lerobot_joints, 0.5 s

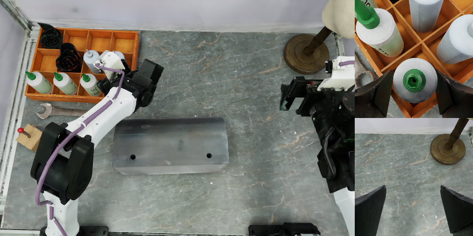R joints -1 65 54 -10 0 0, 378 -310 263, 93 -1 -36, -1 -100 1, 84. L joints -27 126 92 -37 -59 -66, 472 208 65, 54 68 -50, 77 -64 -4, 61. Camera 116 2 866, 29 0 -96, -1 -100 0
{"right_j1.pos": -1.0, "right_j2.pos": 64.5, "right_j3.pos": 53.8, "right_j4.pos": -10.2, "right_j5.pos": 0.5, "right_j6.pos": -0.3, "right_grip.pos": 99, "left_j1.pos": -27.3, "left_j2.pos": 126.4, "left_j3.pos": 91.6, "left_j4.pos": -36.8, "left_j5.pos": -59.2, "left_j6.pos": -66.5, "left_grip.pos": 72}

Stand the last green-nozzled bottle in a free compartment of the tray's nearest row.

{"right_j1.pos": -1.0, "right_j2.pos": 64.5, "right_j3.pos": 53.8, "right_j4.pos": -10.2, "right_j5.pos": 0.5, "right_j6.pos": -0.3, "right_grip.pos": 100, "left_j1.pos": -30.2, "left_j2.pos": 123.8, "left_j3.pos": 95.7, "left_j4.pos": -46.7, "left_j5.pos": -59.5, "left_j6.pos": -71.5, "left_grip.pos": 72}
